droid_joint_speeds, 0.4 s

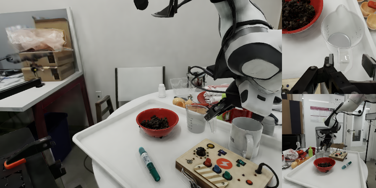R joints -26 61 9 -78 35 125 54, 682 -102 94, 10 62 -78, 99 -16 0, 48. Camera 167 -362 412, 58 72 -38, 76 -65 -7

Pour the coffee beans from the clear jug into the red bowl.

[-0.06, -0.32, -0.01, -0.12, -0.03, -0.19, 0.07, 0.01]
